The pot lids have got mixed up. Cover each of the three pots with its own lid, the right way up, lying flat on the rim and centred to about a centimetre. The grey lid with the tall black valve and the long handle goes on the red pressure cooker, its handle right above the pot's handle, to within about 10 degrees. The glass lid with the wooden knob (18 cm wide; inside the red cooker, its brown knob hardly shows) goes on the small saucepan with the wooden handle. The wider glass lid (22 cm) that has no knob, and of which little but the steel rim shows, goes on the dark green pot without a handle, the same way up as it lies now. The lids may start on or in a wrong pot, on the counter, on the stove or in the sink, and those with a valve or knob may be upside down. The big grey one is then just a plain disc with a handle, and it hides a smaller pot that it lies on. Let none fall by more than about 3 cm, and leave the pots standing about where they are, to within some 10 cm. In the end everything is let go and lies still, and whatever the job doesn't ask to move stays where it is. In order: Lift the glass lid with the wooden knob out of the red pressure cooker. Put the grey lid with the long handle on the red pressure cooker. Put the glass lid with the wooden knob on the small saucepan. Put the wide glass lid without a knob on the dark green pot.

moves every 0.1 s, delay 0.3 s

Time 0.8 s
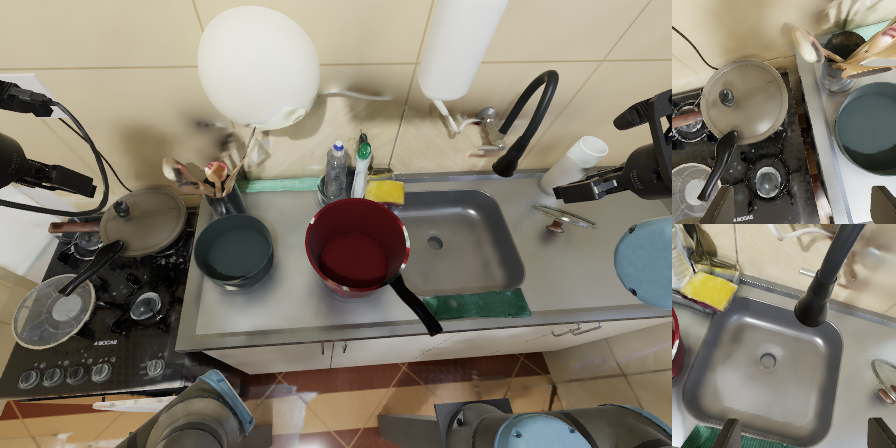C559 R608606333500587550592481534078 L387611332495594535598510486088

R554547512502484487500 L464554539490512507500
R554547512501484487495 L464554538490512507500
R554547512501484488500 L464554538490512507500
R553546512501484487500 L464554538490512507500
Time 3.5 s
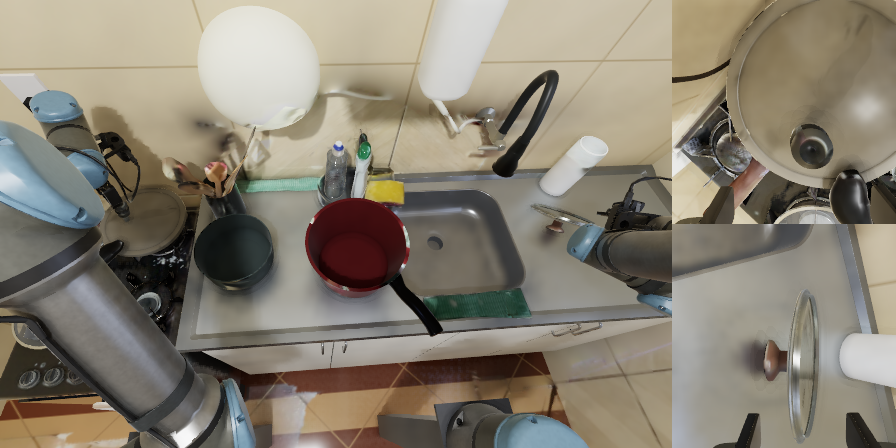C559 R679676357509579560523439576057 L344684377476597501574519436088

R502520515500500500493 L501526499500500500483
R501515512 L500519499500500500489
R500508505 L500508500500500500481
R500503503 L500504499499500500491
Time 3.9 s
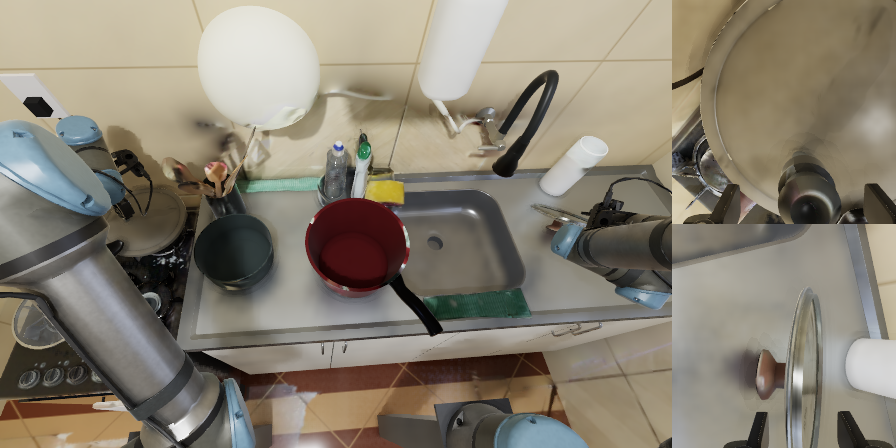C559 R680686365509579561523439576047 L344699378477597501574518435081

R500500500500500500460 L500499500500500500460
R500500500500500500460 L500499499500500500460
R500500500500500500460 L500500500500500500460
R500500500500500500470 L500499499500500500460
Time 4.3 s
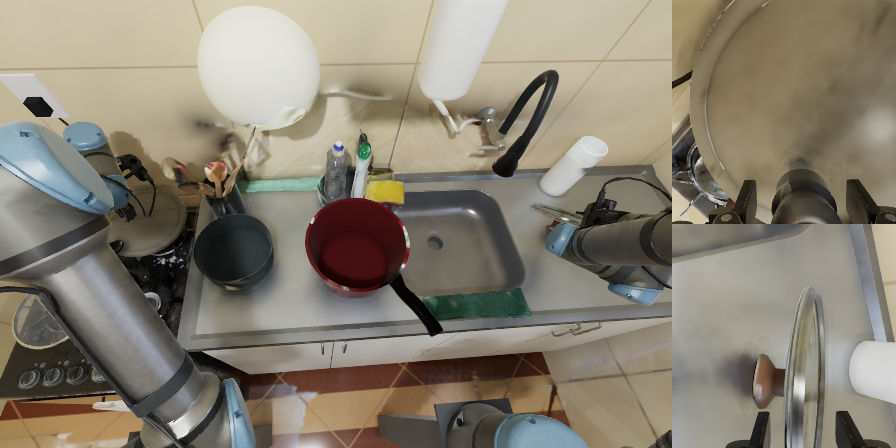C559 R680689367509579560523439576045 L344702378476597500574518435061

R500500500500500500481 L500499499500500500463
R500500500500500500481 L500499499500500500463
R500500500500500500481 L500499500500500500463
hold
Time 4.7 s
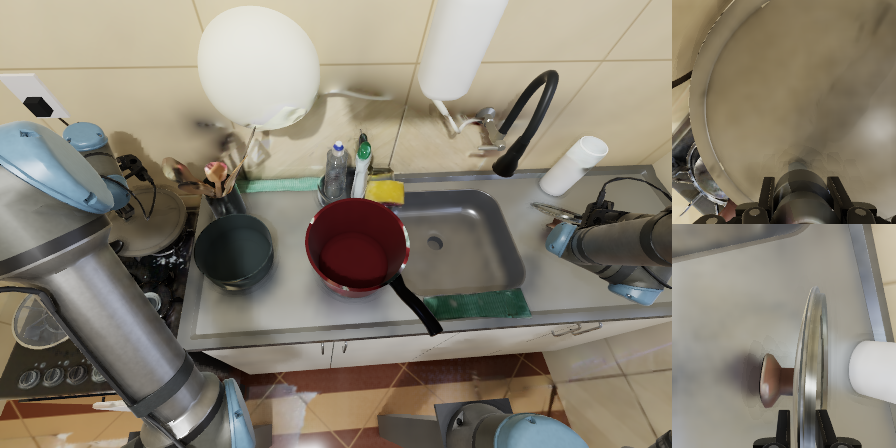C559 R680689367509579560523439576019 L344702378476597501574518435037

R500493498 L500491499
R499486496 L500483497
R497470492499501501490 L501467492500499500490
R496460489 L503459487500498500490
R491456487496504504490 L511454470501495500490
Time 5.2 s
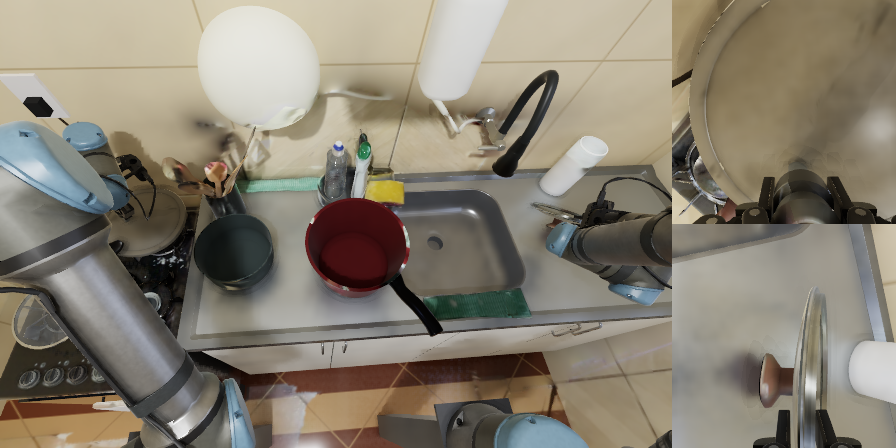C559 R680688367509579560523439576018 L344701377477597500574518435037

R486462486492506507490 L518456456501492500490
R480468486488508511490 L525460442500490500490
R478470486486509512490 L526462440500489500490
R476473486485510513490 L530465439500489500490
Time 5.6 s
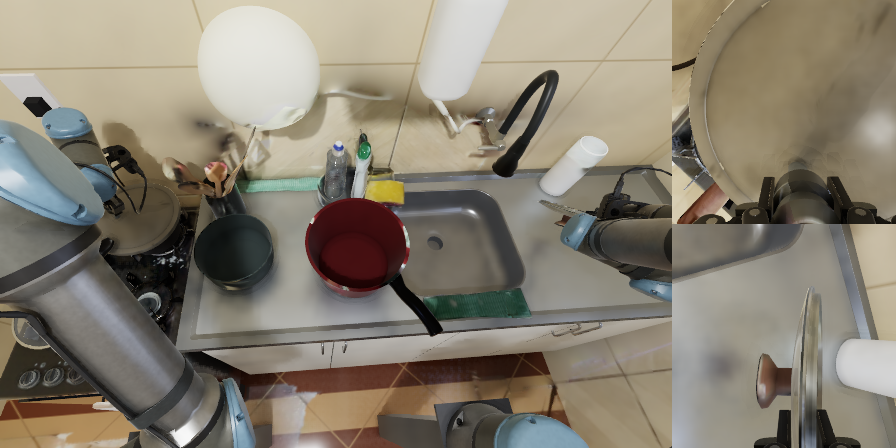C559 R678675363508582557528443578018 L347687370477597500576518438037

R475473486484511513490 L532466442500488500490
R475473486485511513490 L539468447500489501490
R475472486485511513490 L543471450500489501490
R475473486485511514490 L552474457500489500490
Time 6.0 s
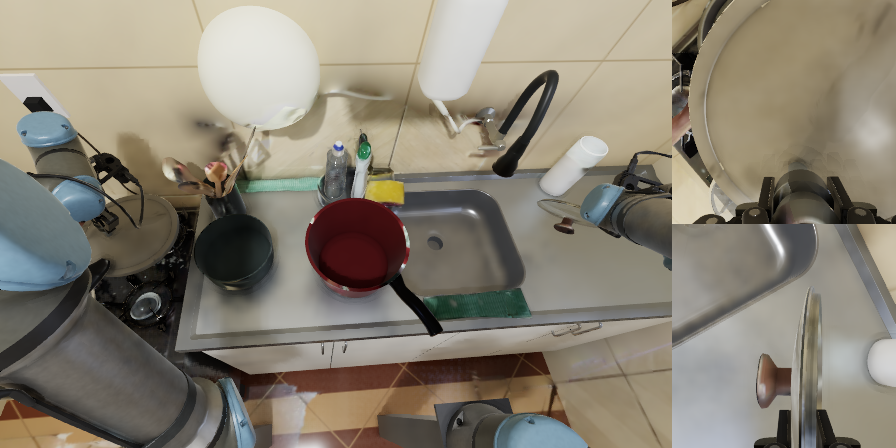C559 R670665357500592540544464582018 L357674348478597496584517449037

R475473486484511514490 L556476462500488500490
R475473486484511514490 L564479470500488500490
R475473486484511513490 L567481474501489501490
R474473486484511514490 L571483482501489500490
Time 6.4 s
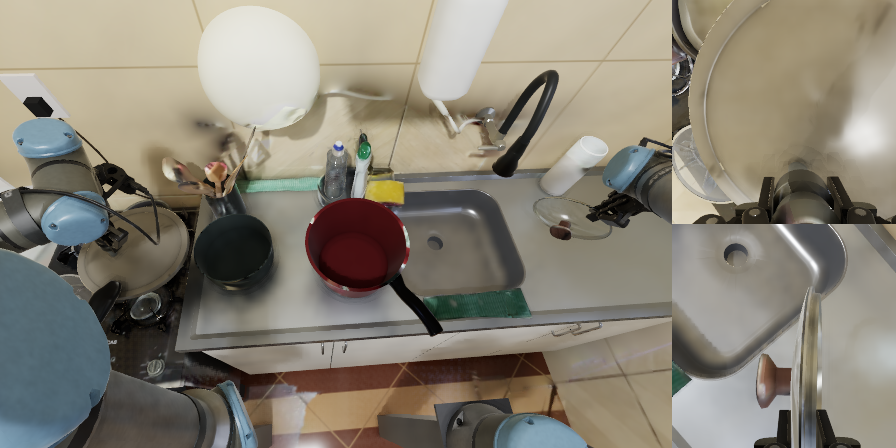C559 R660656351488597521560490579018 L374664330478597493591517462037

R474474486484511514490 L572483486500489500490
R474474486484511514490 L574484493500489500490
R475475486484511514490 L574484497500489500490
R474475487485511514490 L574485501501489500490
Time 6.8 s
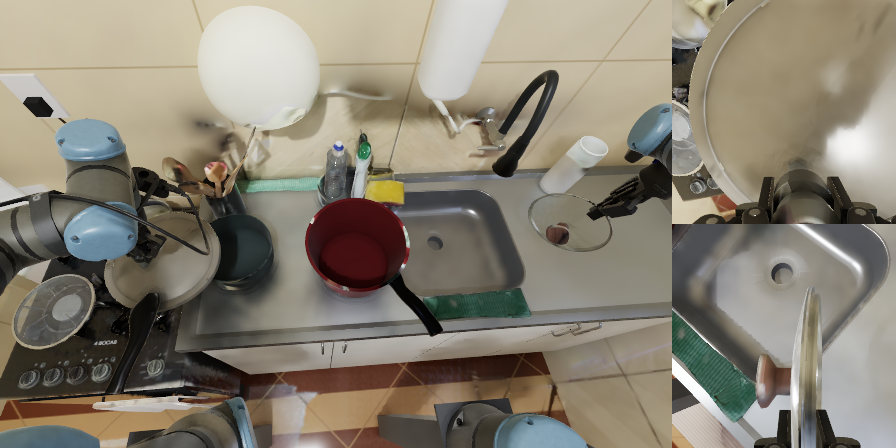C559 R651647346473596503570517569018 L399657321479597490595518475037

R474475487485511514490 L575486503500488500490
R475474486484511514490 L576488506500489500490
R475474486484511514490 L576489508500489500490
R477476487485510513490 L576491510500489500490
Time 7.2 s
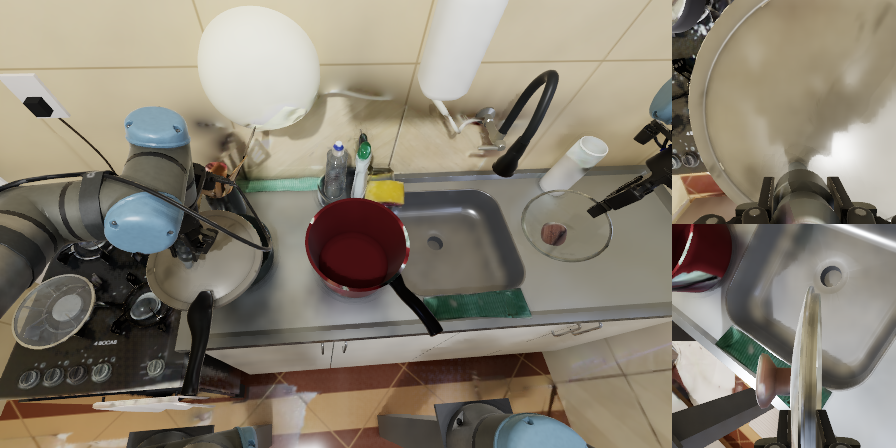C559 R641638341455589489573543553018 L426651320481597487598517489037

R478478488486509512490 L576492510500488500490
R485484491490507508490 L576495512500489500490
R489489494493505506490 L576496513500489500490
R495495498497503503490 L576498515500489500490
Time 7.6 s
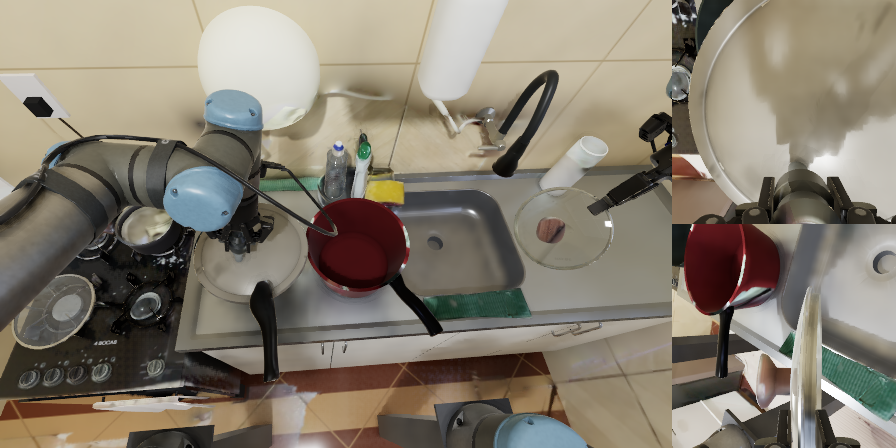C559 R632628335439577480570564533018 L454648323483597484598518503037

R498497499 L576498515500488500490
L576500516500489500490
L576500516500489500490
L567503515500490500490
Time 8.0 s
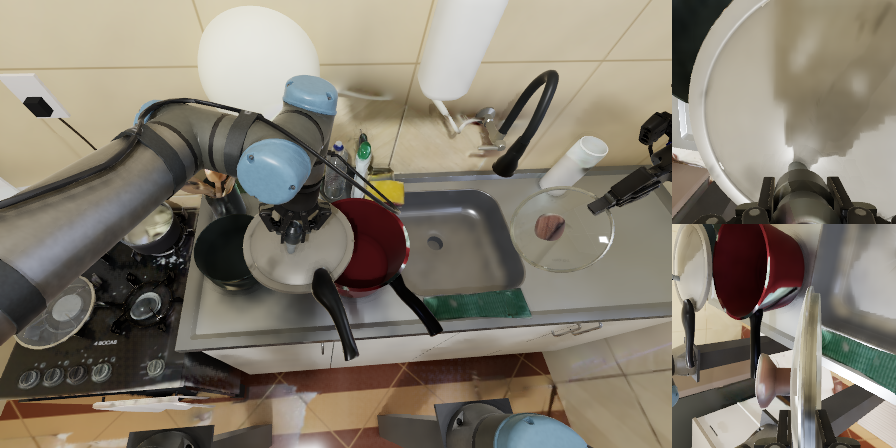C559 R629625333433570477566571523018 L482646328486597482597517517037

L558505512500491500490
L539511508499494500490
L526515505500497500490
L510518502
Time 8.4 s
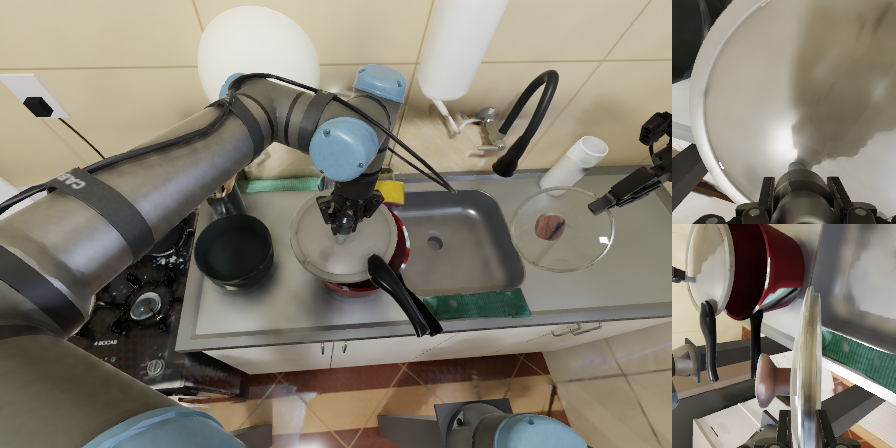C559 R629625333433570477566571523018 L508646334488597480594517530037

L505518502
L500512500
L500506501
hold
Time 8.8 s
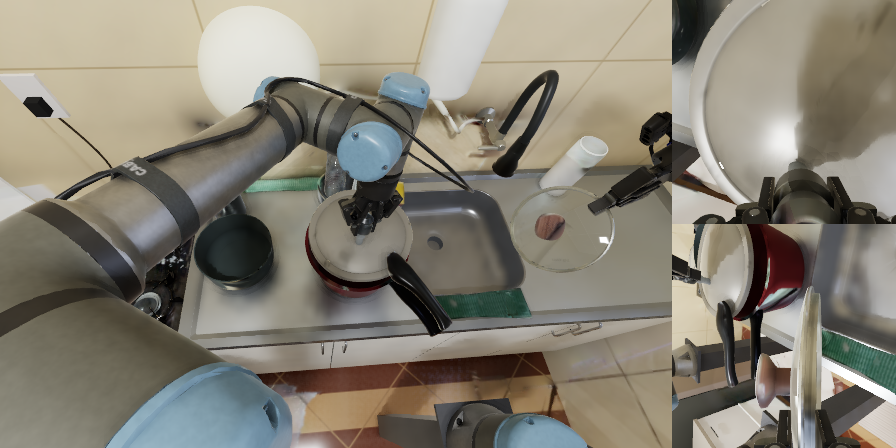C559 R629625333433570477566571523018 L517651336489597480593517534037

hold
L499505501499499500490
L498508501
L498511501
L499511501
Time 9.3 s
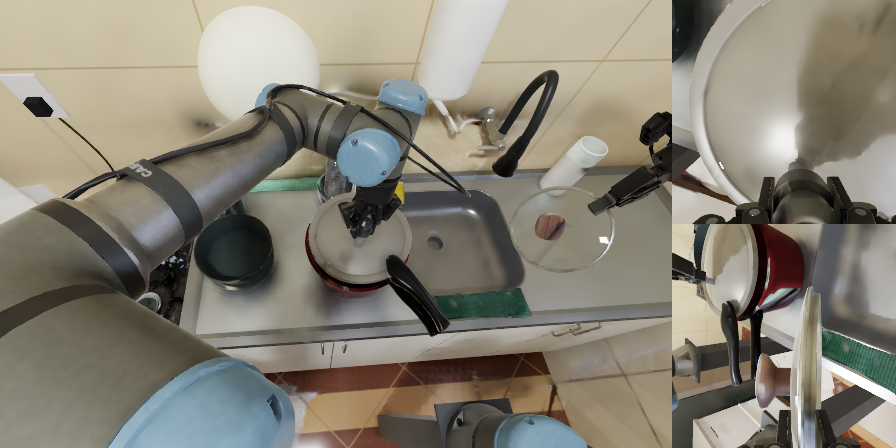C559 R629625333433570477566571523018 L517653336489597480593518534037

L500511501
L500509500
L500508500
L500506500
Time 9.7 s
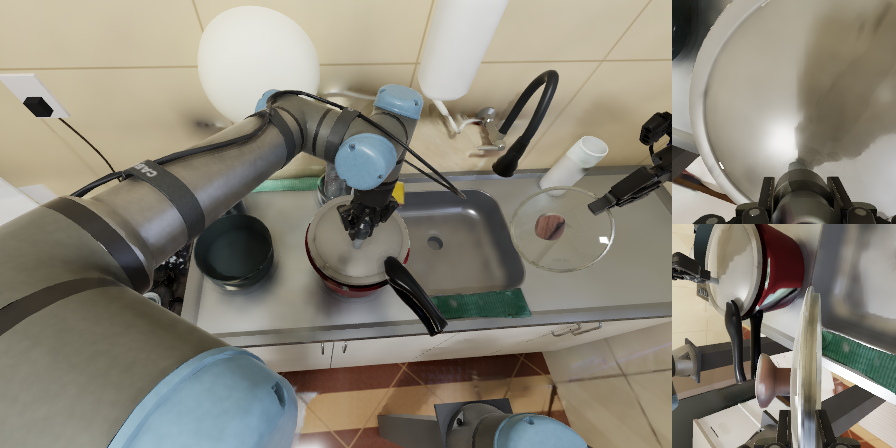C559 R629625333433570477566571523018 L516657336489597479592518534037

L500504500
L500502500
hold
hold
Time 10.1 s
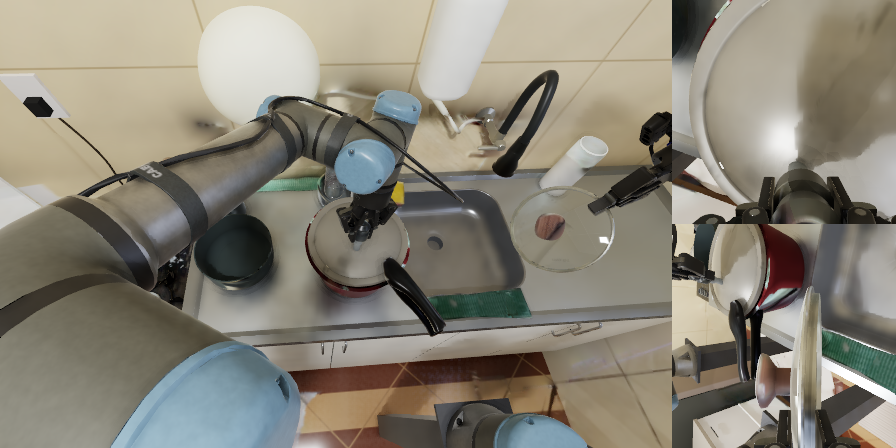C559 R629625333433570477566571523018 L516659336489597479592518534037

hold
L500502500
L500502500
L500502500500499500538
L500502500500499500538
L500501500500499500538
L500500499500500500530
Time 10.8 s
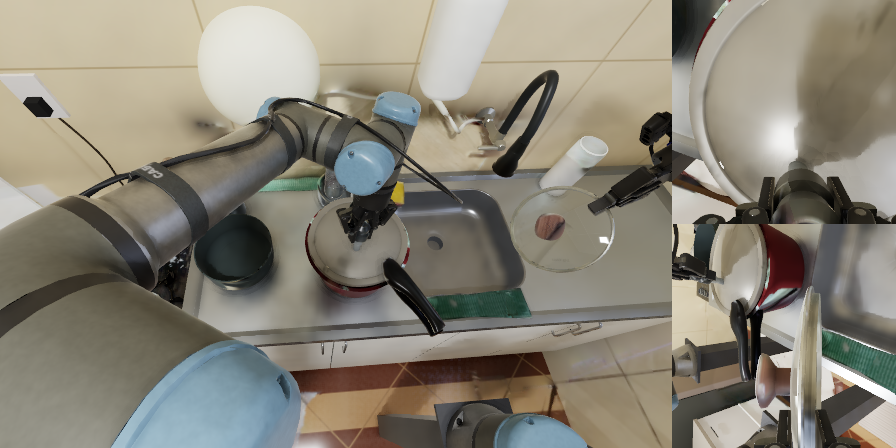C559 R629625333433570477566571523018 L516660336489597479592518534037

R493497499 L501492501500500500519
R486495498 L502485503500500500507
R468489495 L502468506
R456485493 L501457508501501498500
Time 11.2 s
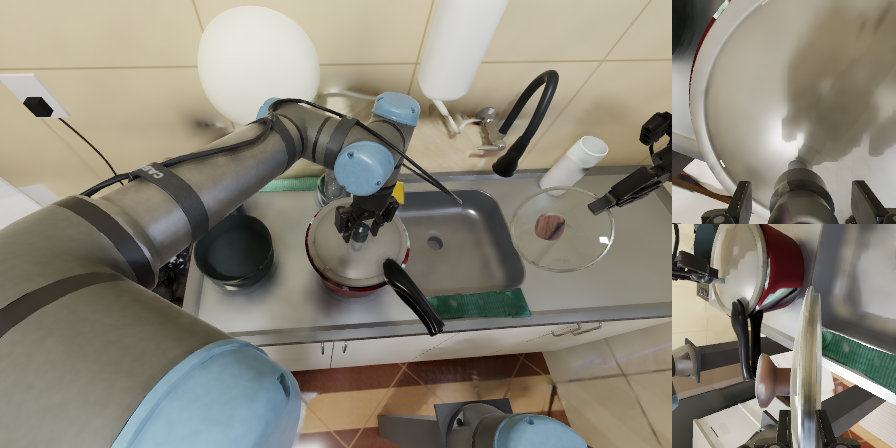C559 R629625333432570477566571523018 L516660336489597479592518535071

R440481491 L490453503506504493500
R434481491 L479458498510507489500
R429482491 L464465489514510485505
R429484491 L459469487516512482505
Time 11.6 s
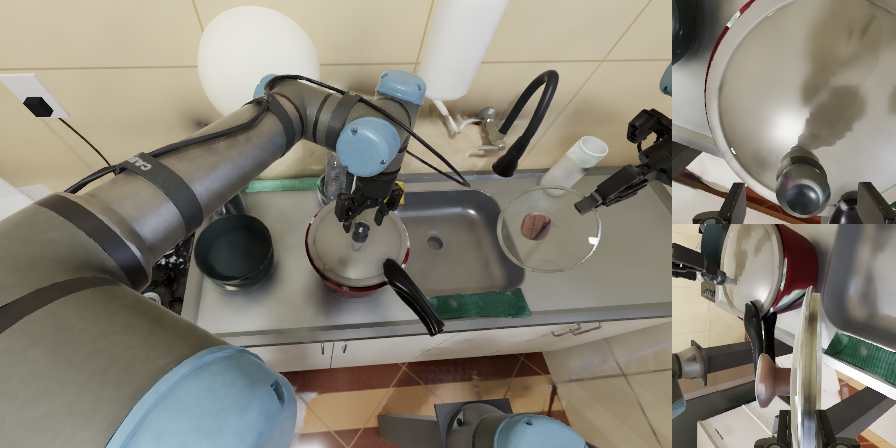C559 R617621331432570477566571523018 L516649338491597480593516534074

R428486491 L454473483517513480508
R428487491 L454473484517513480500
R428488492500499499490 L454472483517512481506
R428488492 L454472483518513480500
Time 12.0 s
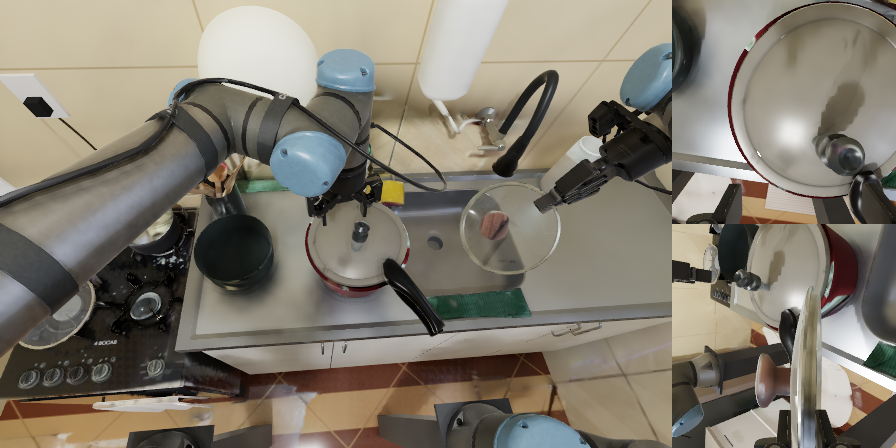C559 R591615328432570477566571523018 L504637334508600497597493523079

R428489492 L454472483518513480500
R428489492 L454472483517513480500
R428491495 L454472483517512481500
R428492497 L454472483517512481500
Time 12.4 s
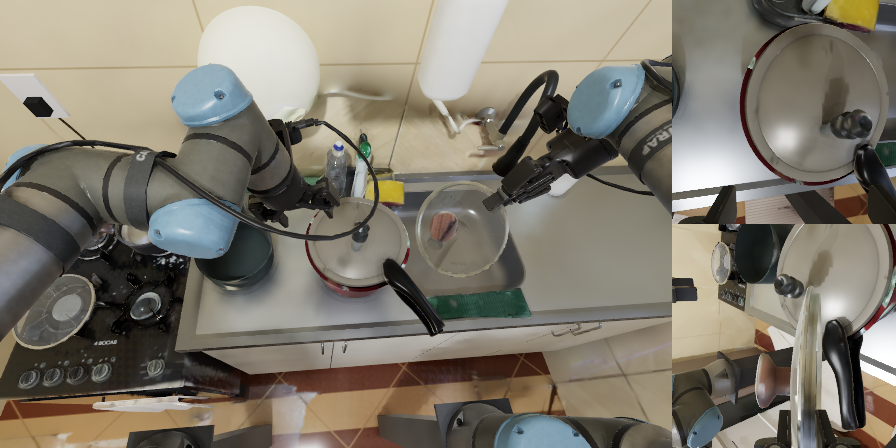C559 R565611325433571477567571523018 L487627328534593514594465502085

R428495501 L454472483518513481500
R428497504 L454472483517513481500
R428500507 L460476485516511483500
R427503507 L464478487514509485500
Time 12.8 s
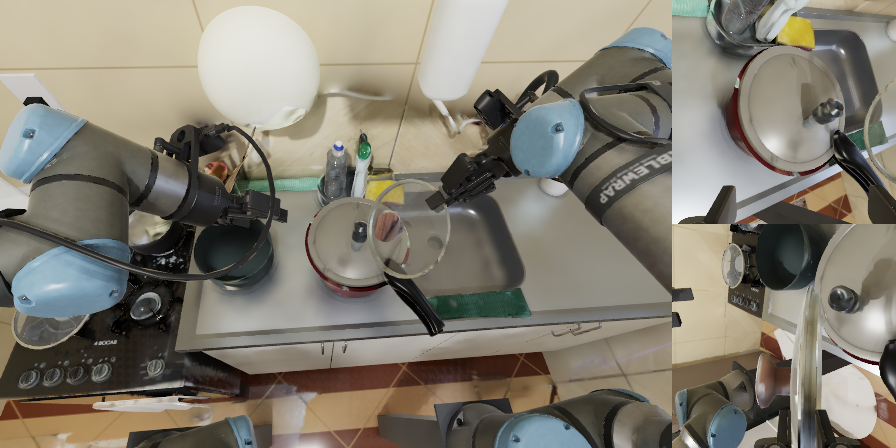C559 R539608323433571477567571523018 L470617322559577525581446478085

R430504506 L476484491510507490500
R433505505 L482488494507505493500
R445504504 L492495497503502497500
R453503504 L496498499
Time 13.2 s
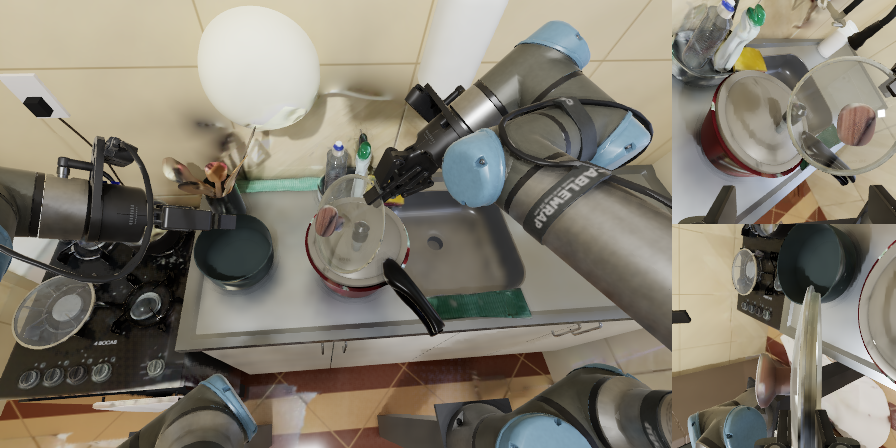C559 R512609325433571477567571523018 L456609316577557529564436457085

R469501503
R477501502
R490499501
R495499500
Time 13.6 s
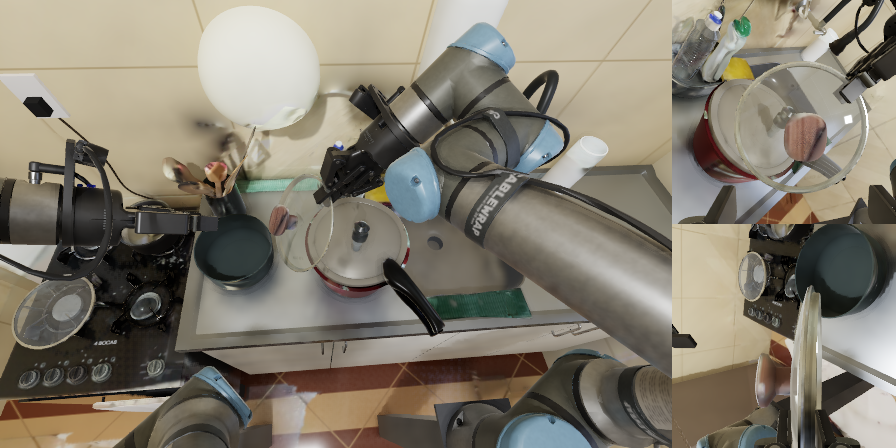C559 R493611327433571476567571523018 L452607315580553529560435453085

hold
hold
hold
hold
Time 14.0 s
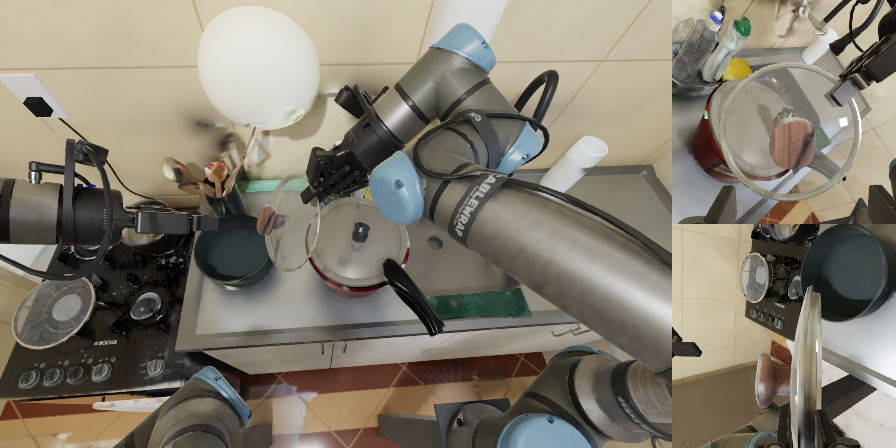C559 R489611327434571476567571523018 L452607315580553529560435453085

L506504502
L511507505499501501500
L523515510498501502500
L530519514498501503500
L533522514
L529520512
L526519509499501500494
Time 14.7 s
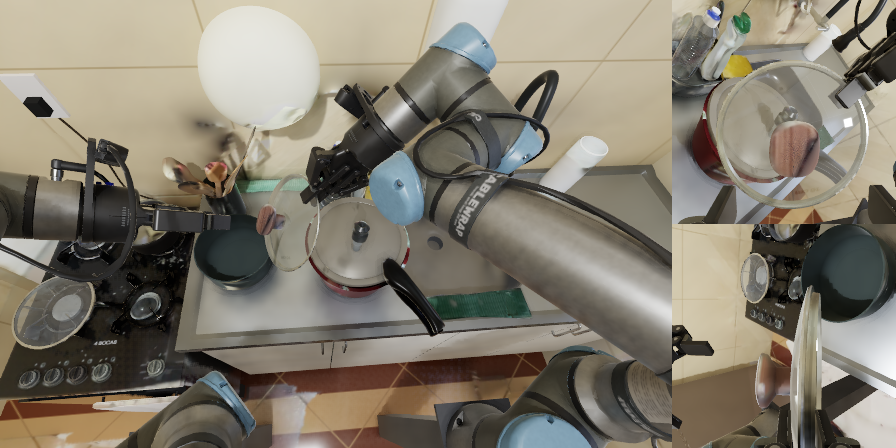C559 R489611327433571477567571523018 L458610317579555528561436453085

L525518508499501500494
L520514506499500500492
L515511505
L507506503500500500460
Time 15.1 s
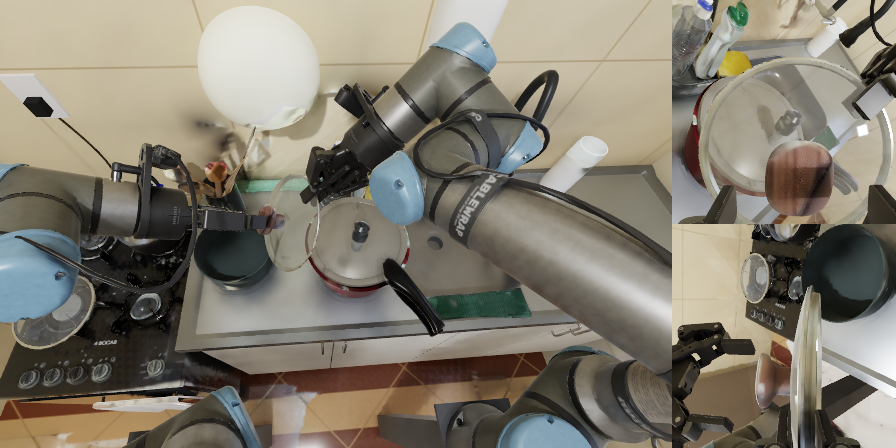C559 R489611327433571477567571523018 L468618322578556527561437453082

L503504501500500500460
L500501500500500500460
L500500500500500500460
L500499501500500500460
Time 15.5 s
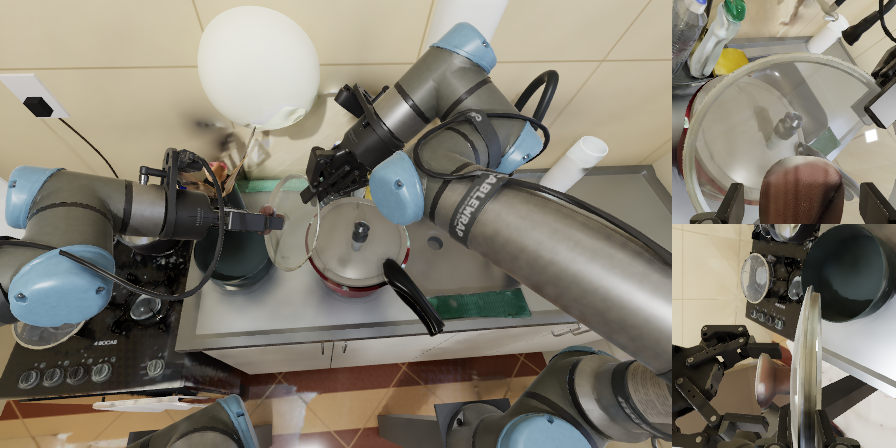C559 R489611327433571477567571523018 L473621323578556527561436453069

L500499501500500500460
L500500500500500500460
hold
R500500500500500500530
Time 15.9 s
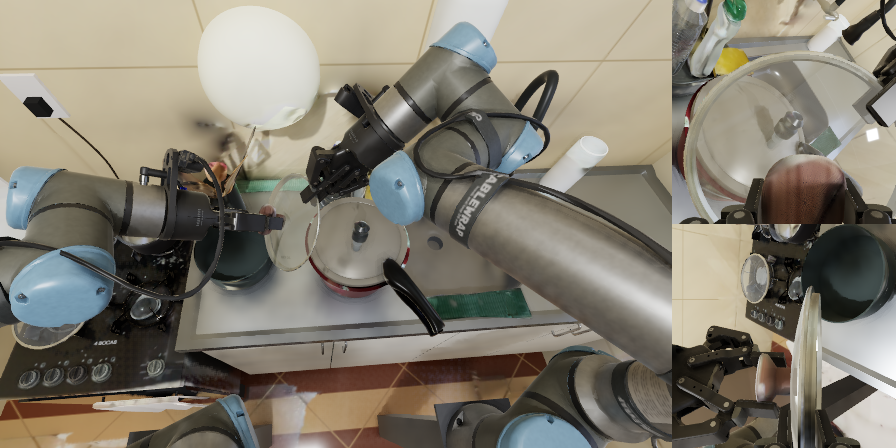C559 R489610327433571477567571523018 L473621323578556527561436453051

R500500500500500500530
R500500500500500500530
R500500500500500500522
R505495502500500500510
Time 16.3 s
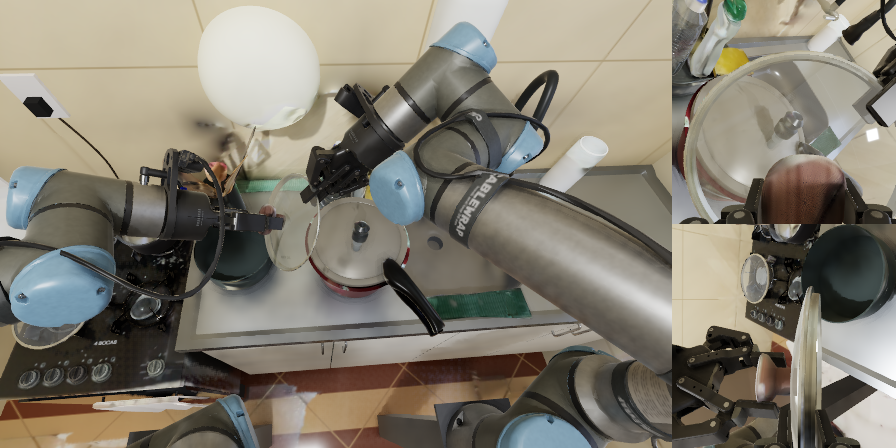C559 R489610327433571477567571523022 L473621323578556527561436453051

R510490503
R523479507
R531471509
R543473507502502501500 L492501502499500502490
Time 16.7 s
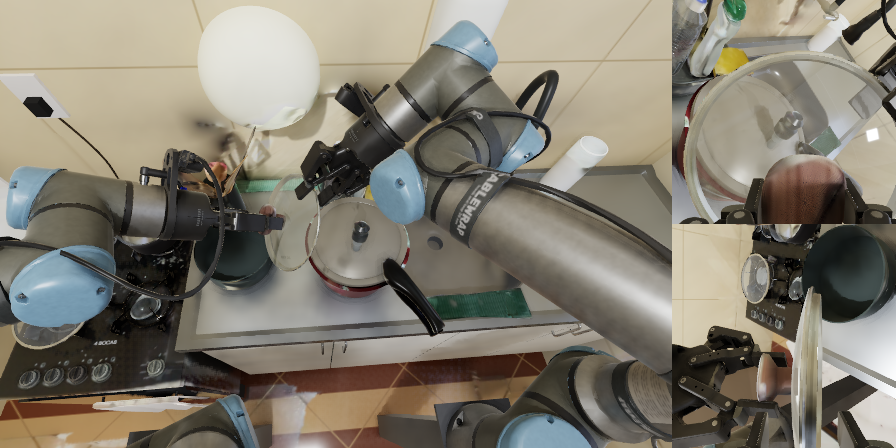C559 R489609327433571477567571523047 L473621323578556527561436453051

R549480502503503501500 L484502504499500504490
R557492495504505502500 L463505508497500510490
R559497492504505502500 L449508510496500513490
R561501490505506503500 L433509512494501517490
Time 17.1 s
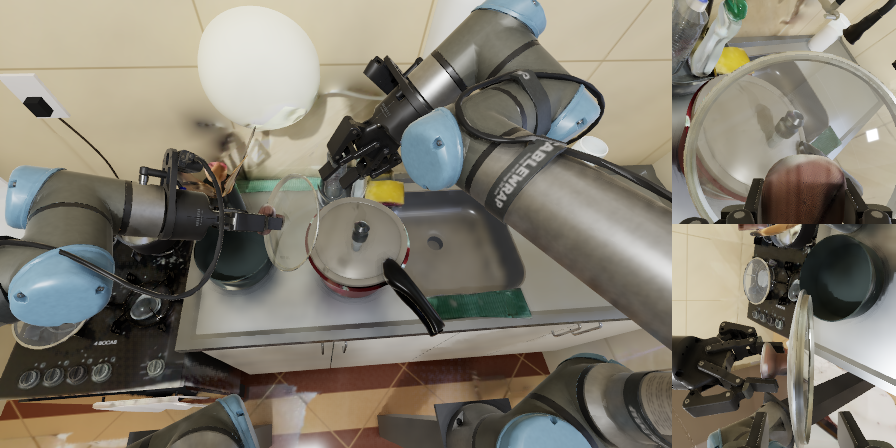C559 R501600330433571479567571523047 L472622323578557526562437453051

R561501491505506503500 L427509511494502518490
R562501491505506503500 L422508511494504520490
R561501491505506502500 L422508510495504520490
R560501491505506502500 L423508511495505520490
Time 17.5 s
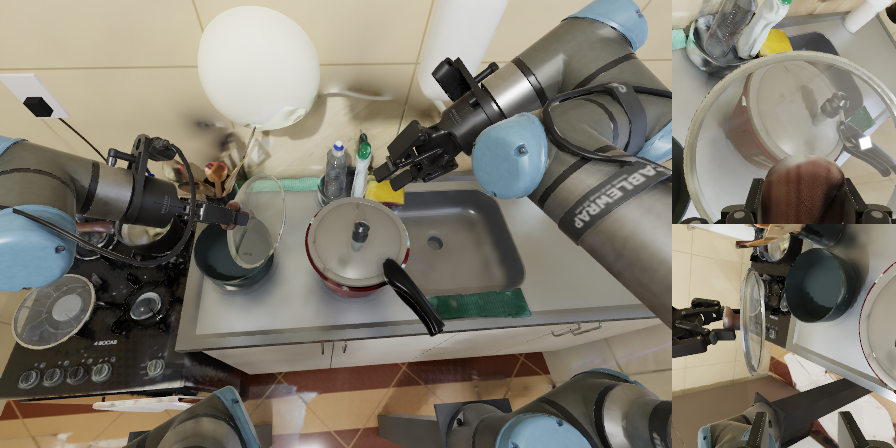C559 R523598327429570487566571523047 L453624327567571522572446456051

R559501491505506503500 L423508512495505520490
R552501492504505503500 L423509515495506520490
R544501492503504502500 L423510516496506520490
R530502495502503501500 L424512518496507519490
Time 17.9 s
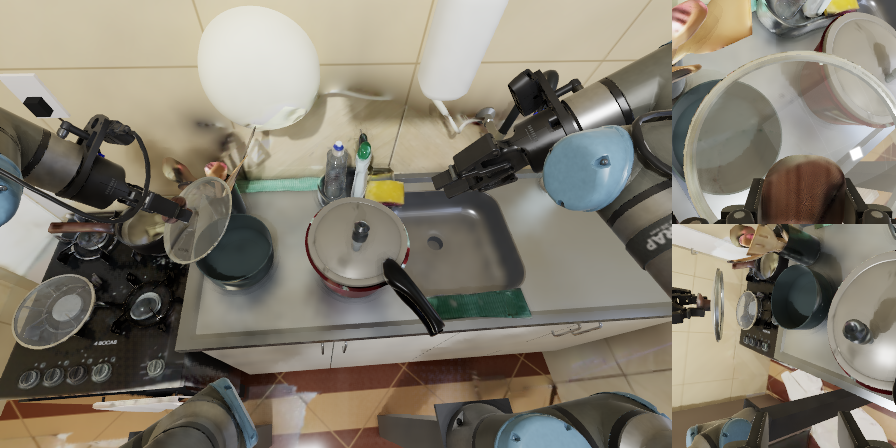C559 R545598325426568498565572523047 L425627330548587513581462455051

R521501496 L425513519497508519490
R510500499 L432520522497508517490
R504500499 L438526524498508515490
L447536528498508511490
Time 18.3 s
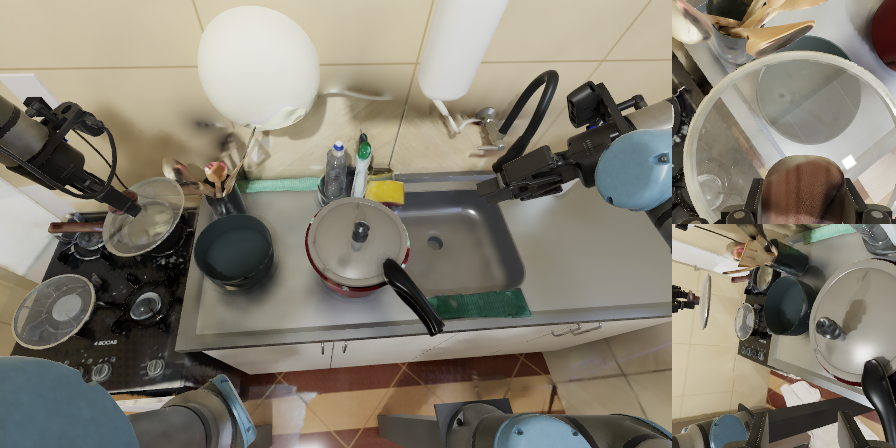C559 R560599322425566504565573523047 L397631336526597505584480450051

L452541530499509509490
L459551532499508506490
L464555533500508505490
L468560534500508503490
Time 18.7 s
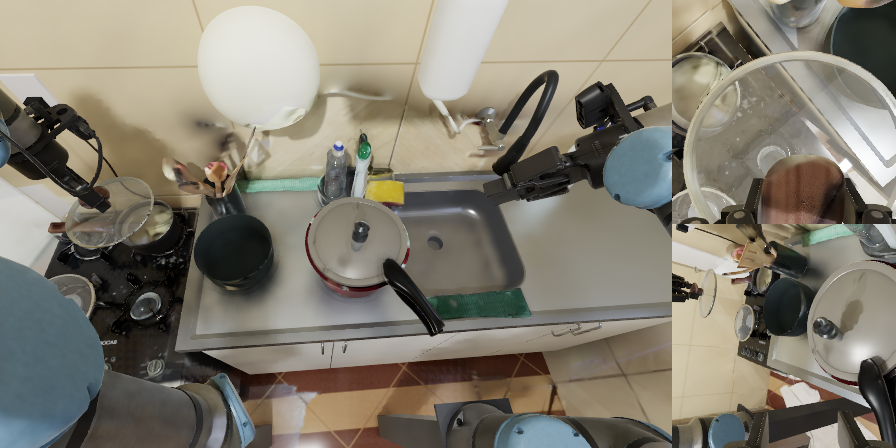C559 R561598322425566504565573523047 L375641345509600501581493441051

L470561535500509502490
L471562536500509501490
L471563536500508502490
L473561534500508502490
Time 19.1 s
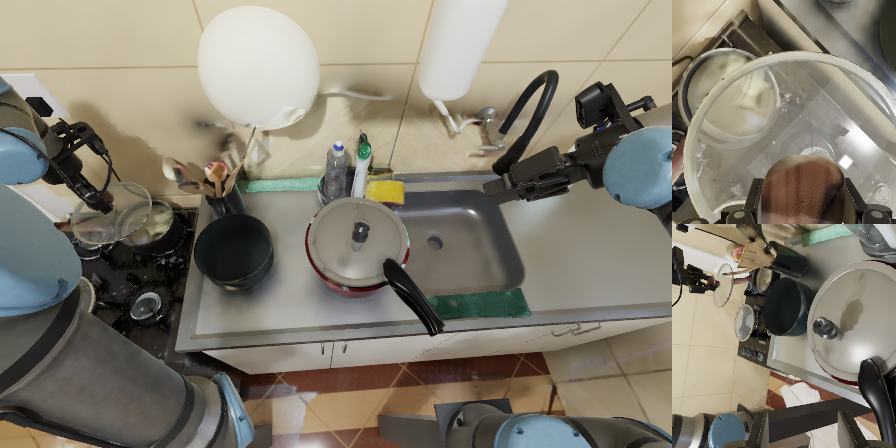C559 R561598322425566504565573523047 L362661357503600500574498433051

L473560532500508502490
L479551526500506501490
L483544520500504501490
L491531511
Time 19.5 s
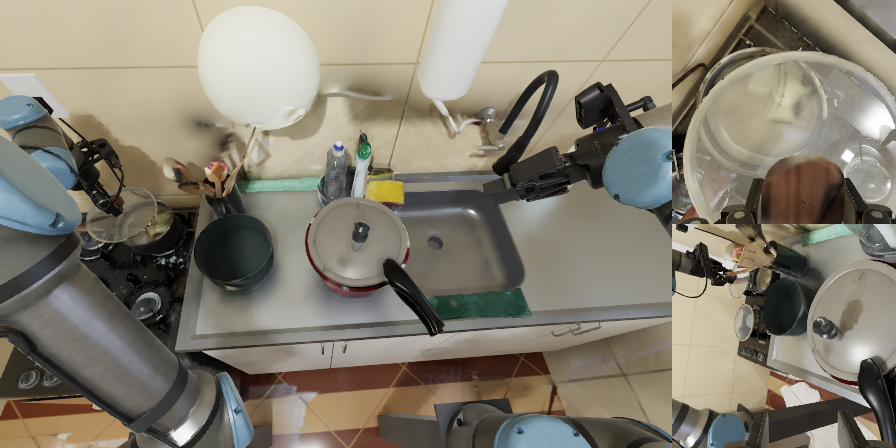C559 R561599322425566504565573523047 L352684369501600500567499426051

L496523505
L499511501
L500505500
hold
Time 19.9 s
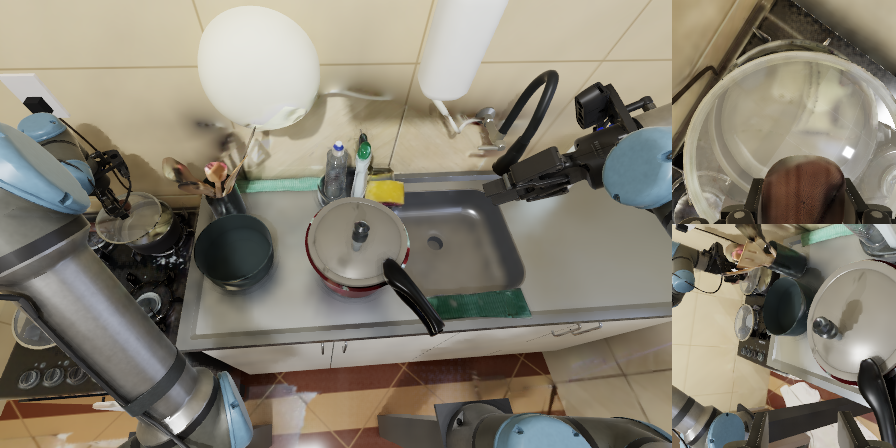C559 R561599322425566504565573523047 L346698376501600500563500423051

hold
L505503504
L511506509
L513509511
L510510509
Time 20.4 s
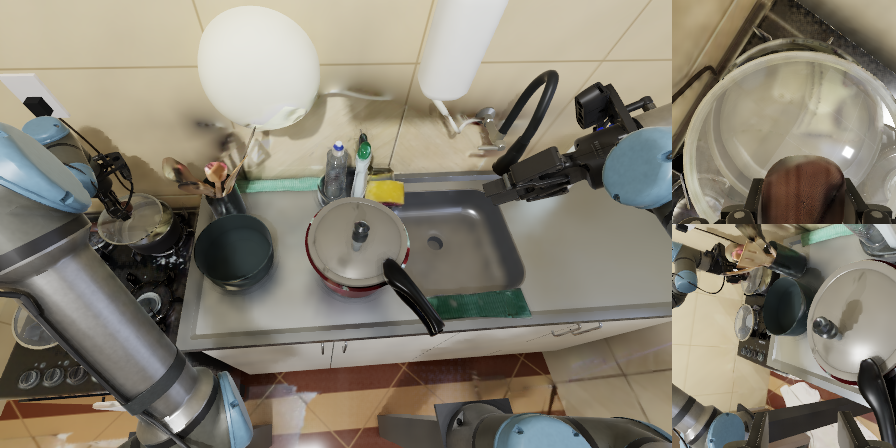C559 R561599322425566504565573523047 L346700376500600500563500423051

L505511504
L501512502
L499512500
L499513499
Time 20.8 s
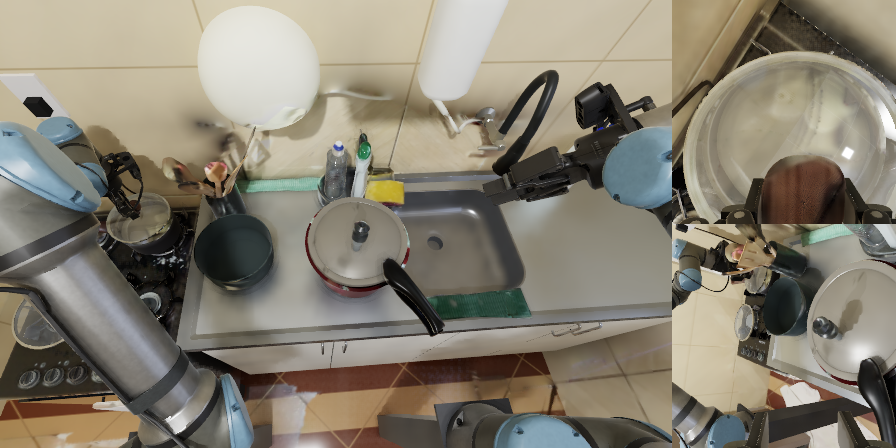C559 R561599322425566504565573523047 L350703379501600500563499423051

L499512499
L499512499
L500511499
L500510499
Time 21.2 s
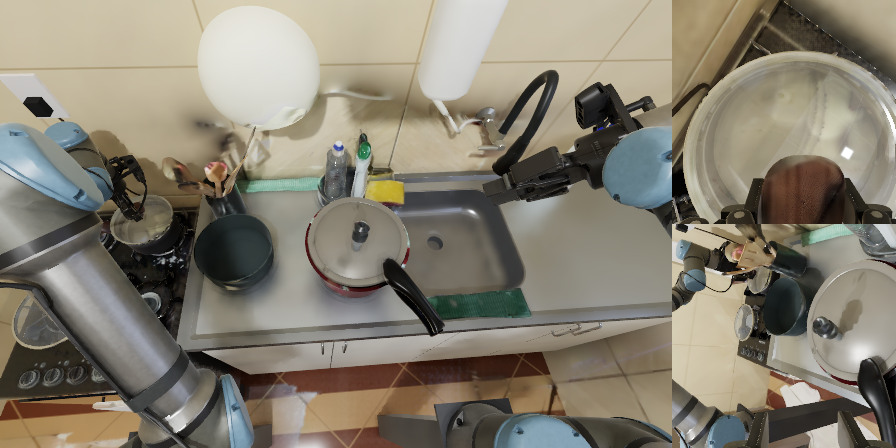C559 R561599322425566504565573523047 L350707379500600500563500423051

L500506500
L500503500
hold
hold
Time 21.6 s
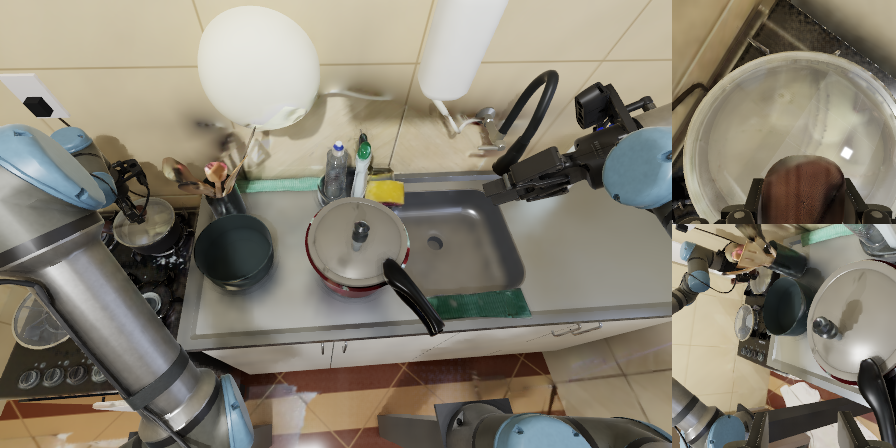C559 R561599322425566504565573523047 L350711379500600500563500423051

L500502499
L500502500
L500502500500500500528
L500502499500500500528
L500501499500501500528
L500500499500501500522
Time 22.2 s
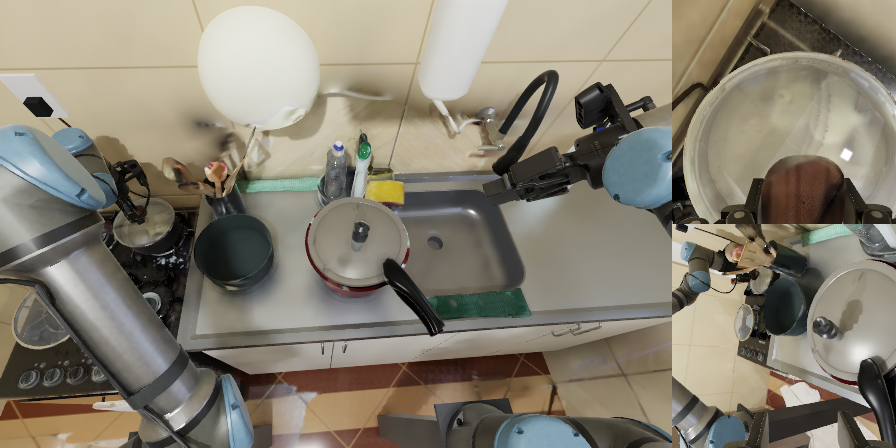C559 R561599322425566504565573523047 L350711380500600500563500423051

L499492500500500500510
L499484500
L497468497500498498500
L495457494501497497500
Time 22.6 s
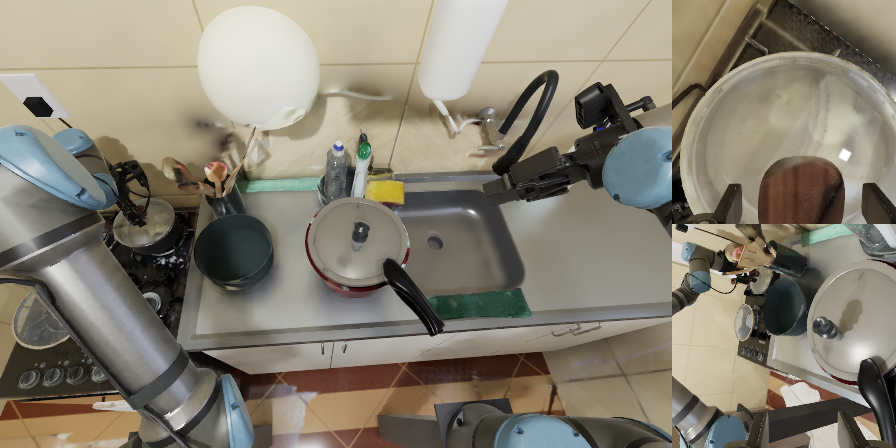C559 R561599322425566504565573523047 L351711379500600500563500422079

L487451481502490492500
L480453470502485488500
L472464456503480483491
L470474451503479482491
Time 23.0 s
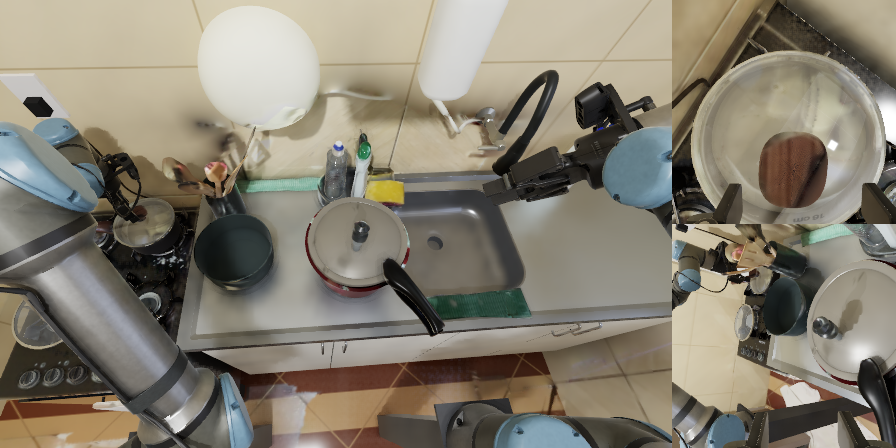C559 R561599322425566504565573523047 L350701377504600500565497424079

L466487446503477481487
L465493445503477481500
L463501443503477481492
L464504442503478481500
